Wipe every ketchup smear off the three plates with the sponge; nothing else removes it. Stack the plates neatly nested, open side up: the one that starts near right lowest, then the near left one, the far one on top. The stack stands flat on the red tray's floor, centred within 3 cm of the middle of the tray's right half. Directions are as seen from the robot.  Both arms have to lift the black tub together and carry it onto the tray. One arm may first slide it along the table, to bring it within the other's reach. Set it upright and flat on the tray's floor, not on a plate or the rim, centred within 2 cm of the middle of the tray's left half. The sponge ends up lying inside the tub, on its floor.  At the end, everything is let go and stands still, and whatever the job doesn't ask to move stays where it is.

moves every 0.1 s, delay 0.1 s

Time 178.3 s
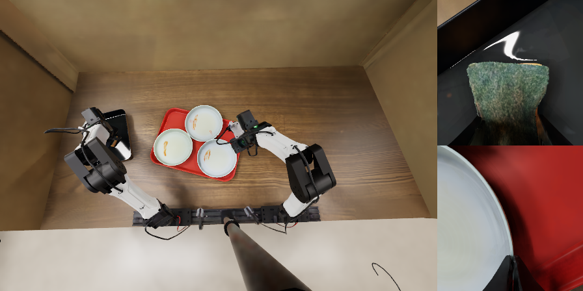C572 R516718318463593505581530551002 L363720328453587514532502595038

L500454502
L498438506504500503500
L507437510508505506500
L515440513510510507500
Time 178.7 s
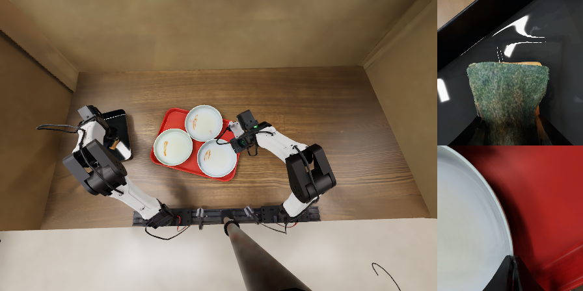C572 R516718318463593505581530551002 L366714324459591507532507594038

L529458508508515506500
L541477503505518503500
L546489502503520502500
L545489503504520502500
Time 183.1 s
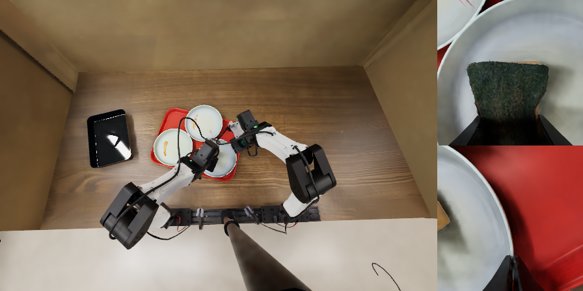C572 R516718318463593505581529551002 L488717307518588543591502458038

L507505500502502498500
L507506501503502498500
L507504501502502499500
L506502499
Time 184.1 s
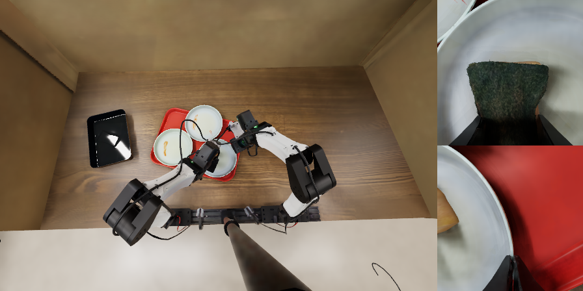C572 R516718318463593505581529551002 L489719307519588544591501458038

hold
hold
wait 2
L496500506
L492500513
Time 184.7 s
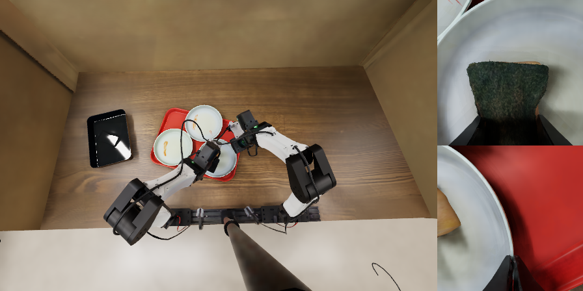C572 R516718318463593505581529551002 L490719307520588544590501457038

L489500517
L486499521
L494499508
L503500495
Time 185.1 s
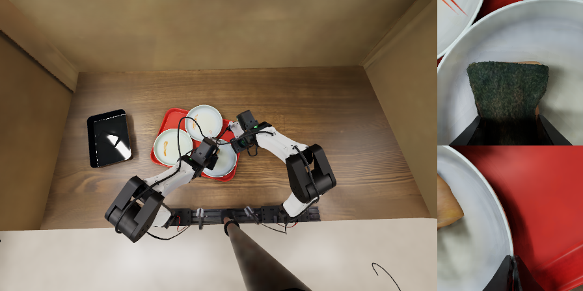C572 R516718318463593505581529551002 L489719310522587543589500455038

L510500485
L513500478
L509500491499496499500
L504501506498496498500
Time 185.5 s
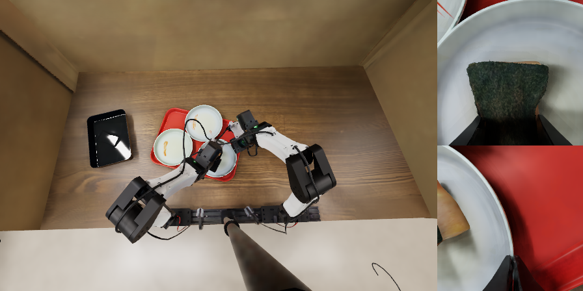C572 R516718318463593505581529551002 L492719308521587545588503454038

L500501519498496499500
L503500526499497499500
L497499514499497499500
L490500499
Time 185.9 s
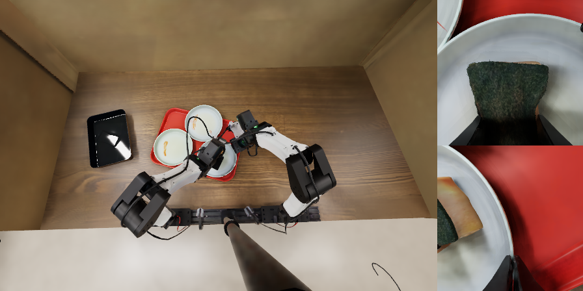C572 R516718318463593505581529551002 L495719310521587545589502455037

L486500488
L483500482
R501500501500500500522 L486487486
R501500501500500500522 L490475491
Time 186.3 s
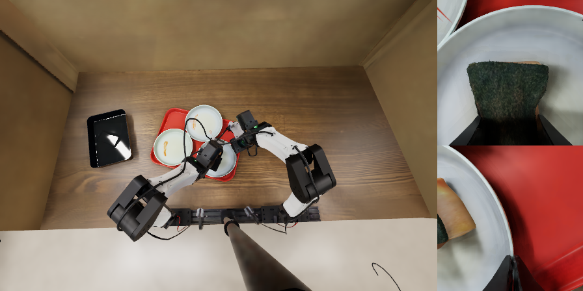C572 R515718318463593505581530551007 L492719308521587545589502455037

R501500501500500500512 L488463500500496499500
R502500502 L488453510503495497500
R505488504 L482458519506492494500
R508475506 L472469523507489494500
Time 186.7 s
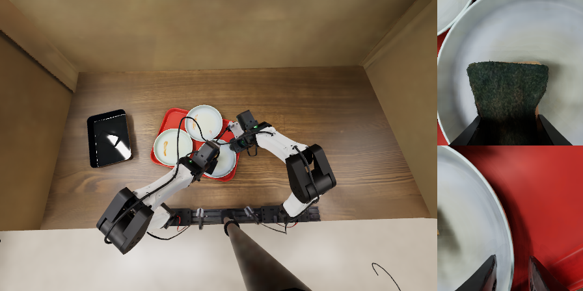C572 R515718318462592504580531551023 L487714303516591539589503455037

R499465511501502500500 L464482519504489496500
R490461518503505501500 L460490513502489498500
R475474514500508500500 L459494509501490498500
R466488508497511498500 L458496508501490499500
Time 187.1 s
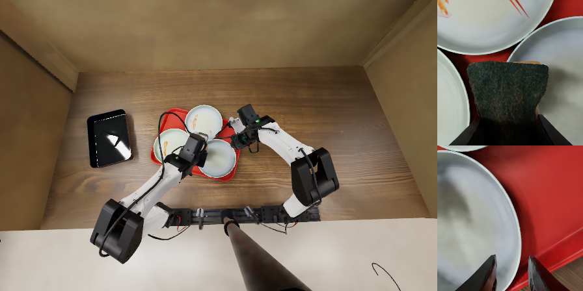C572 R515709319463593503581531549023 L475708310513588546595502469037

R458499504494513497500 L459495508501491499500
R459508503491516495500 L459495508501491499500
R461511503491517495500 L459495508501491498500
R460509504492518495500 L459495507502491498500
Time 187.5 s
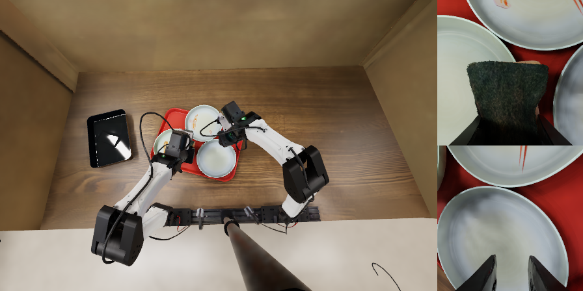C572 R501705319463593502585533541023 L461709313507588547598502482037

R460509504492518495500 L461495507502492498500
R460509504492518495500 L463495507502492498500
R463510504493517494500 L469494508502493499500
R468510504494515495500 L476495508502495499500
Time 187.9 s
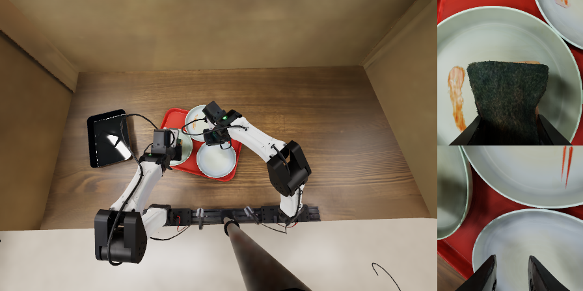C572 R487705319465594499590534526023 L448709314502588547600502493037

R475510505495513495500 L482494508503496499500
R481510505496512495500 L485492509504497498500
R484511505497510496500 L487491509504497498500
R485511504498508496500 L488492508503497498500
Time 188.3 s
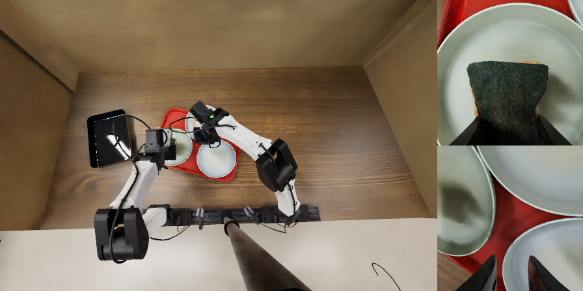C572 R478705320467594498593533515023 L442710315500589546600502497037

R488511502498507496500 L490491509503498499500
R492511502498505496500 L492490509504498499500
R494511502498504496500 L495489510504499499500
R493512503499504496500 L496488510504499499500
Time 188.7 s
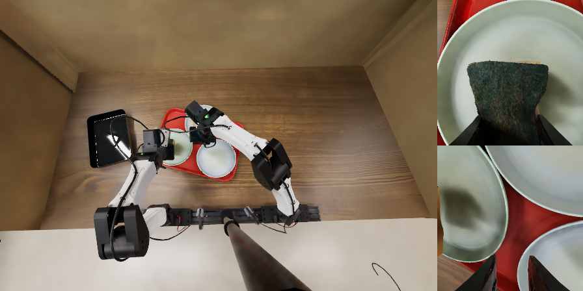C572 R474705320467594497594533510023 L440711314499589545600502498037

R491512503499504496500 L496488510504499499500
R490512501499504496500 L496487510505498499500
R493512502499504496500 L496487510505498499500
R496512502499503496500 L497489508504499499500
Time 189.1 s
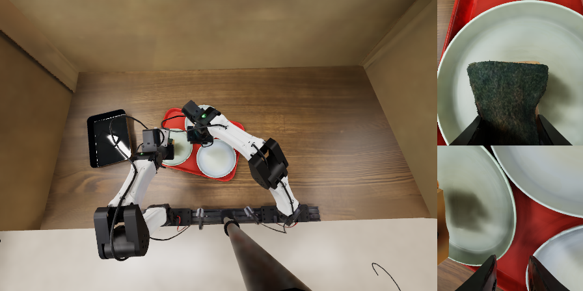C572 R472705320468595497594533507023 L440711315499589546600502498037

R499512503500502496500 L498491506503499499500
R499512502500502496500 L499494504
R499512502500501496500 L500496502
R499512502500501496500 L500497500
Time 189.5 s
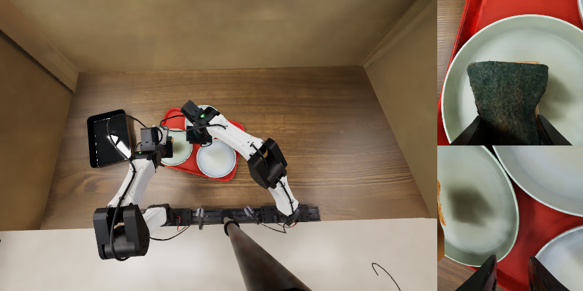C572 R471705320468595497595532506023 L439709317499588548600501499037

R500511501500501497500 L500498500
R501506501
R500502501
hold
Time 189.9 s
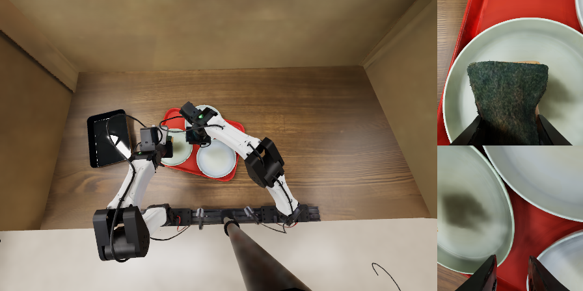C572 R471708320471596497595529505023 L439708317499587549600501499037

hold
hold
R497509502 L499510501
R495515504 L498517502
R496516503 L499522499
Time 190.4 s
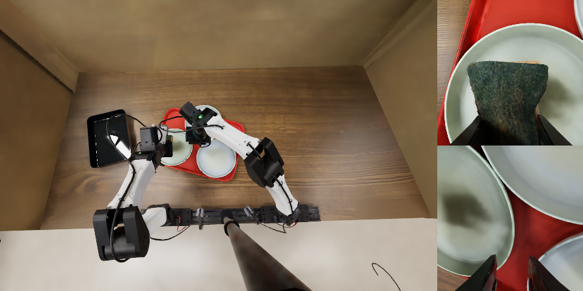C572 R471709321471596498595529505023 L439707318499587550600501499037

R496515501 L500530490494500499500
R496512501 L501531488494501499500
R496511500 L501529488494501499500
R498511499 L502527488494501500500
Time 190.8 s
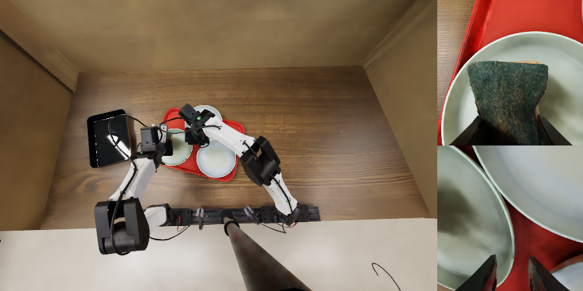C572 R469714322471596498595530505023 L438710321499585553600501500037

R499511498 L502525488494501500500
R499511498 L502525488494501500500
R499512498 L502525487494501500500
R500513498 L502525487494501500500
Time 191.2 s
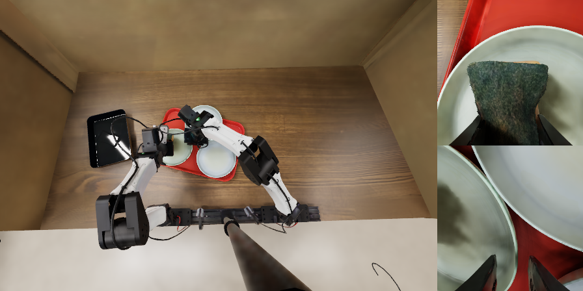C572 R468716322470595498595530505023 L438714321499585553600501500037

R502510497499500498495 L502522487494501500500
R503508497499500498495 L502519487495501500500
R502505497499500499492 L502516487495501500500
R503505498499500499492 L502516487495501500500
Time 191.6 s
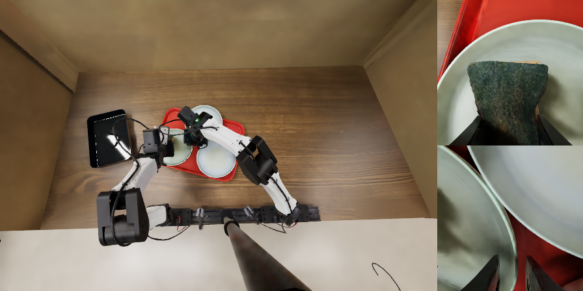C572 R467718322470596498595530505019 L438716321499585553600501500037

R503505498499500499494 L502515488495501500500
R503505498 L502515488495501500500
R503505498 L502512490495501500500
R503504498 L501507494
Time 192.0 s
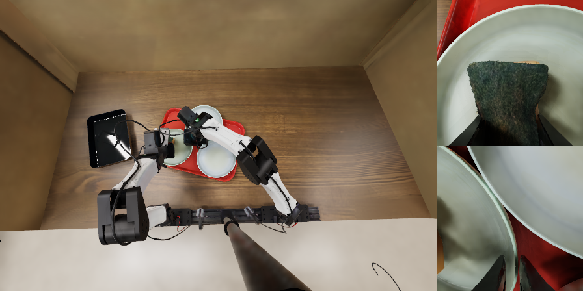C572 R467718322470596498595530505011 L438718319499586551600501500037

R503504498 L501504496
R502503498499500499495 L501503497
R501502499499500500495 L501503497
R501501499500500500495 L501503497
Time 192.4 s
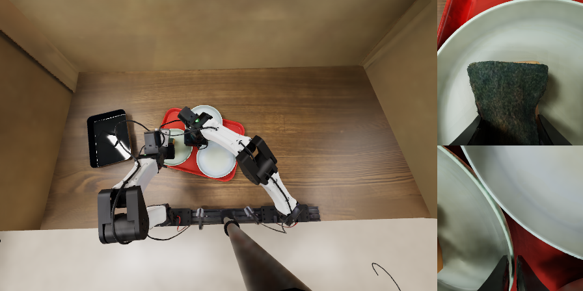C572 R468719322471596497596529505005 L438719319499587550600501500037

L501502497
L500502497
L500502498
L501502498
R501501499500500500506 L500502498
L500502498
L500501498
hold
L505501494
L509501490
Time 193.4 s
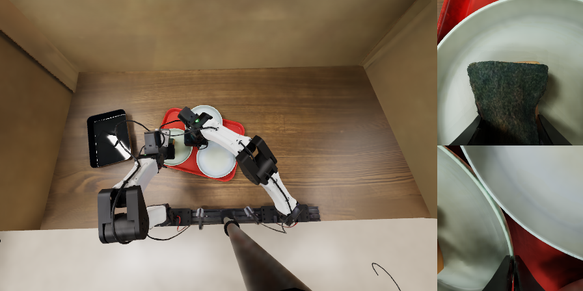C572 R468719322471596497596529505003 L438719318500587549600501499037

L511500486
L513500484
L503500494
L492501504
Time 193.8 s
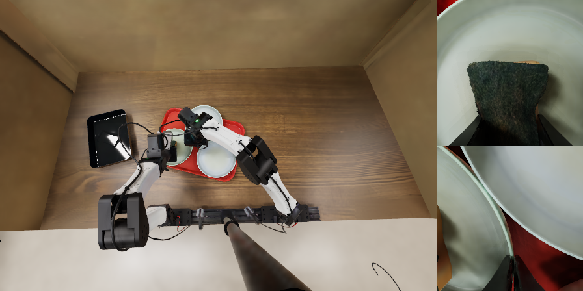C572 R468719322471596497596529505003 L441719315500587550600501498037

L485501512
L481500517
L476499519
L474500519500498502500
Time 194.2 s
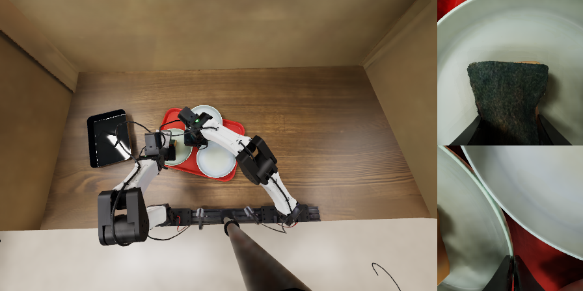C572 R467719322471596497596529505003 L440719318503587549600498498037

L484500509500498503500
L494500501500498504500
L502500494500498504500
L506500490500497504500
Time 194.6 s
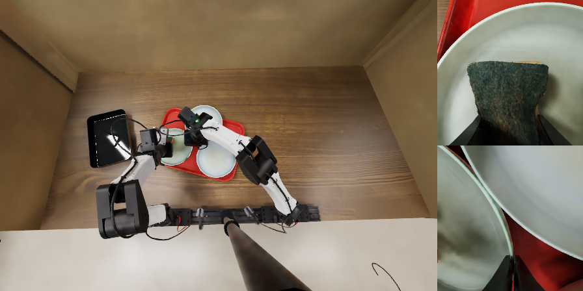C572 R467719322471596497596529505003 L437719320503587549600498498037

L505490492500497503500
L502479495500497501500
L499466500502497501500
L497455509505497501500
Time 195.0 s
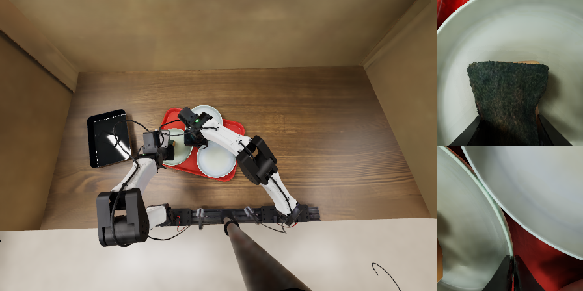C572 R467719322471596497596529505003 L439718315502590544600499498037

L497446517508498502500
L496439523511498502500
R500490499 L496438523511498502500
R499481497 L496437522511498502500
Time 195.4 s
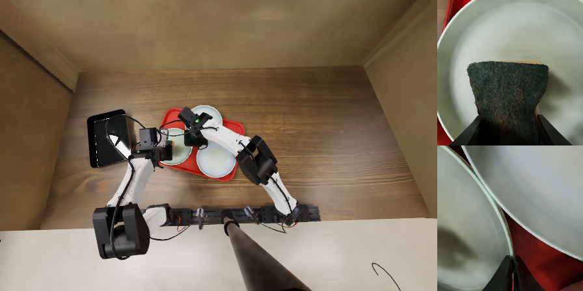C572 R467719322471596497595530505003 L439710312502592540600499498037

R497466498 L496451521511498502500
R495451501 L497463520512498502500
R490452506504500504500 L497474516510498502500
R500458506505500506500 L506476522509497502500
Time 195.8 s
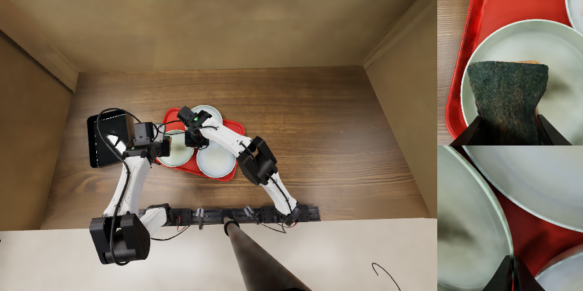C572 R470715319476597493597524504003 L439701315502591542600499498037

R515466499504500505500 L515476529509498502500
R530470494503500505500 L522477538509497502500
R534469497505500506500 L523479542508495502500
R538472500505500506500 L524479544508494501500
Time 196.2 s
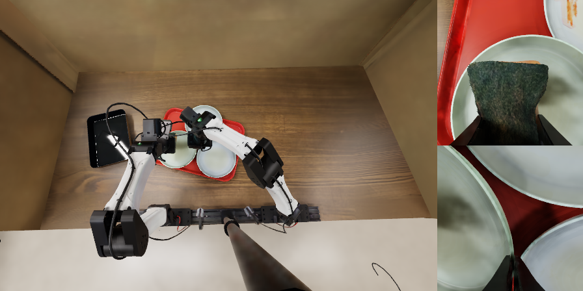C572 R475712316476597493597524503003 L446700319503591542600499495037

R539476499504499505500 L524478545509494501500
R538479497504498505500 L525478546510494501500
R537480496504497506500 L526478545510494500500
R536480496504497506500 L526479545510493500500
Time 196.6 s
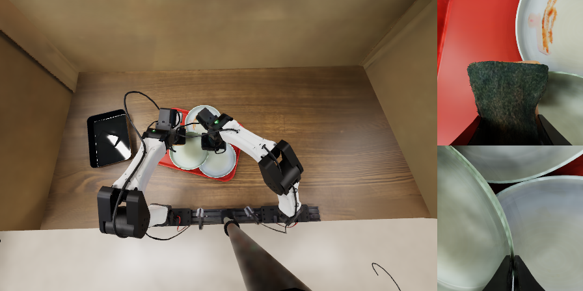C572 R488711314477597494597523502003 L454700327502591541600500495037

R536480496504497506500 L527480544510493500500
R535481496504497506500 L522480540511486499500
R533482496504497506500 L516480534513479498500
R521482499504497506500 L507479528513480498500
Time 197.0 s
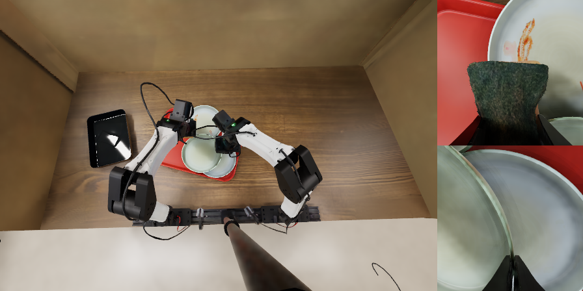C572 R504711310477597494597523502003 L464701336500591542600501499037

R517483500504497506500 L506479527513478498500
R516484500504497506500 L506479527513478498500
R515484500504498506500 L507479527513479498500
R512484502504498506500 L507479526514478497500
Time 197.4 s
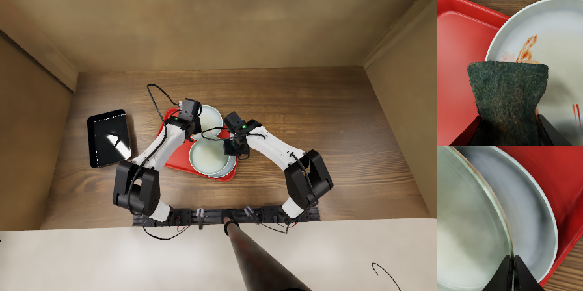C572 R512711308476597494597524502003 L467702339492589544599501516037

R509484502504498506500 L506478527514479497500
R508485502504498506500 L507478526514480497500
R505484503504498506500 L505478524513483498500
R502484504504498506500 L505479522512484498500
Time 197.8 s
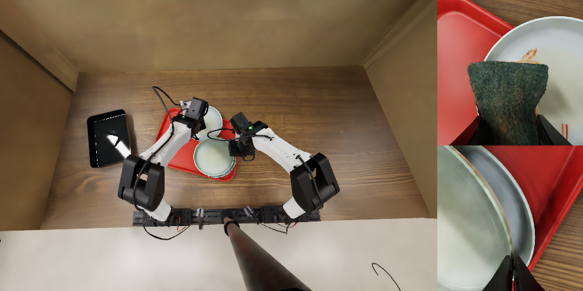C572 R516711307476597494597524502003 L469702342486587546595499531037

R501484505504498506500 L506479522512484498500
R501485504504498505500 L506480521512483498500
R501485504504499505500 L506481521512483498500
R500485504504499505500 L504480519511487498500
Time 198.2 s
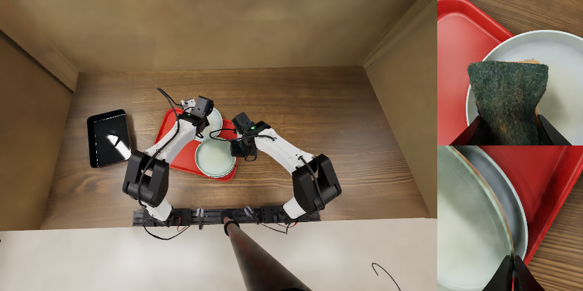C572 R518711307476597494597525503003 L470702344481586547591497541037

R499485505503499505500 L502480517510490499500
R498485506504499505500 L501479515509493499500
R497485505504499505500 L502480515509495500500
R497485505503499505500 L502480514508496500500
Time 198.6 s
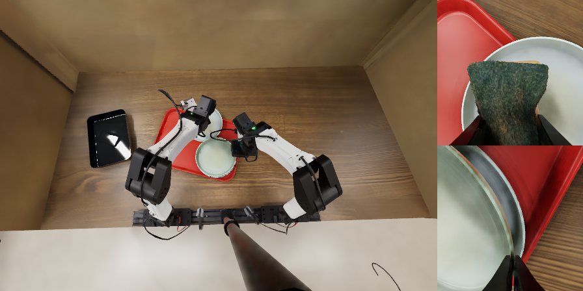C572 R518710307475597495597525503003 L471702345478585548587496549037

R497487504503499505500 L502480514508497500500
R498491504502499503500 L501484511507497500500
R498494503 L500490506504498500500
R498497502 L501493504503499500500
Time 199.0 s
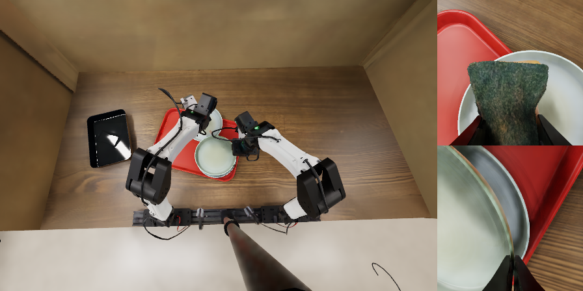C572 R518708307472596497596528505003 L471699348476583551586494551037

R499497502 L501495504
R499497502 L501497502
R499497503 L501498501
R499498503 L501498501
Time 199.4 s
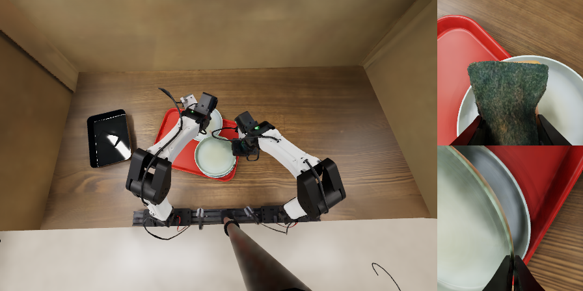C572 R518707307471596497596529505003 L471698348475582552586493551037

R499498502
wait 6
R503507498
R505513496
R506517494
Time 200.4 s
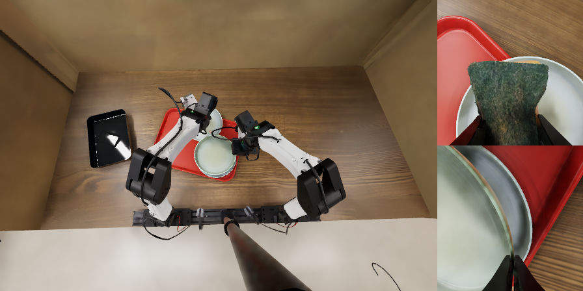C572 R517707308471596497596529505003 L471698349475581552586493551037

R508518489
R507519490497500498500
R506518492
R506519492497500499500
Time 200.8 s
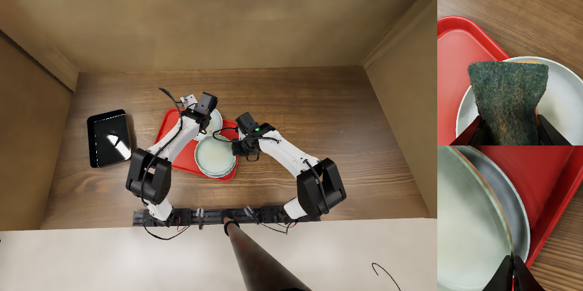C572 R518709308470595499595530505003 L471698349475581552586493551037

R507521491496500498500
R506520490496499498500
R505522490496499498500
R505524490496499498500
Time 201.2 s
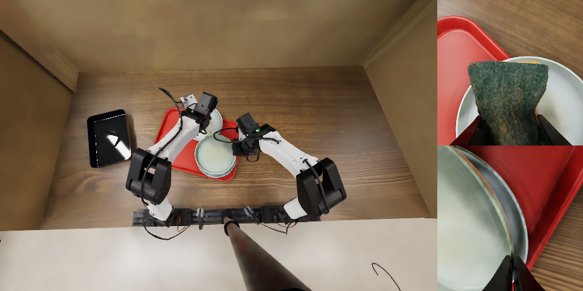C572 R518710309469595501595531506003 L471698349475581553586493551037

R505522490495499497500
R506521489494499497500
R506519489494500497500
R506518489495500497500
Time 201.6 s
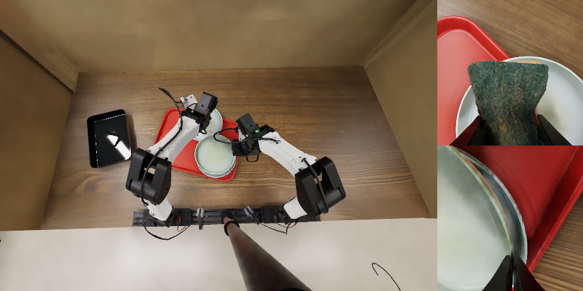C572 R518712309469595502595531506003 L471698349475581553586493551037

R505517489495500497500
R506517489495500497500
R505514491496500498500
R503509494
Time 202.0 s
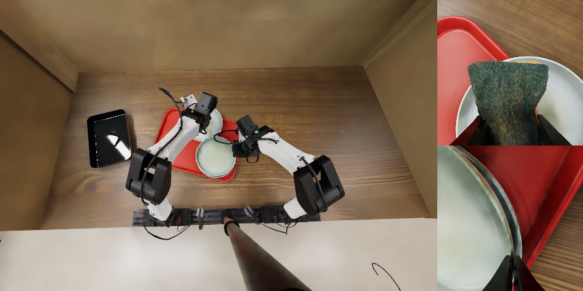C572 R519715307470596499595530505003 L471698349475581553586493551037

R501504498
hold
hold
hold
